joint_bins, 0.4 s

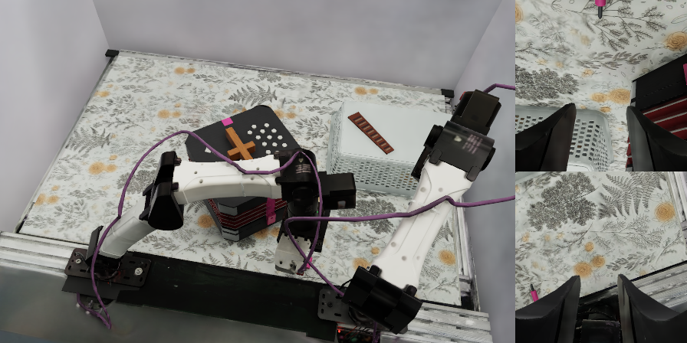R joints -23 62 89 -82 -2 0, 188 -377 300, 54 -21 -82, -37 -93 -1, 28. L joints -79 132 136 -88 3 107, 121 -157 151, -3 -13 -99, 10 99 -13, 38. Camera -328 -114 988, 56 9 -82, 17 -98 1

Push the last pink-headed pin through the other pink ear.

128 128 128 128 128 128 80 118 148 130 134 123 120 106
